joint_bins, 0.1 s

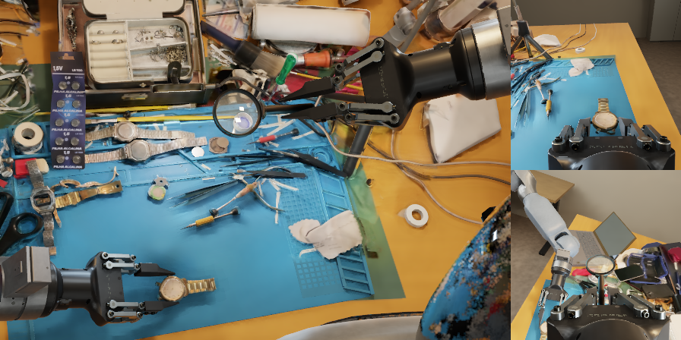R joints -3 31 -14 120 44 -29 -57, 360 8 368, 3 85 -52, 95 13 28, 15. L joints 74 -30 -7 -104 -25 -11 50, 273 105 30, 10 -89 -44, -99 -10 -3, 41. Camera -7 201 947, 44 -22 -87, -10 -97 20

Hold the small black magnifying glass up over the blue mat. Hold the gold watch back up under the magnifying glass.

128 128 128 128 128 128 128 0 128 125 128 129 130 129 129 0
